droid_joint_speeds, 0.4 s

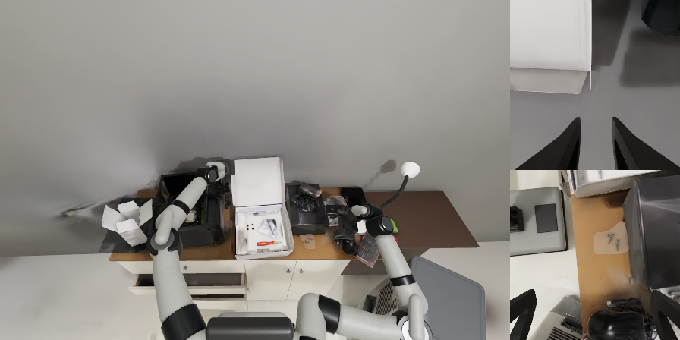R joints 23 90 60 -120 34 23 -98, 399 -320 243, 4 46 -89, 100 -8 1, 89. L joints -88 26 -70 -58 -66 -29 -27, 677 143 320, 78 -2 -62, -4 100 -8, 24. Camera -73 -32 1127, 66 4 -75, 2 -100 -3

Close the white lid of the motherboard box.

[0.00, 0.00, 0.00, 0.00, 0.00, 0.00, 0.00, 0.00, 0.10, -0.16, 0.09, 0.24, -0.17, -0.02, 0.10, 0.73]
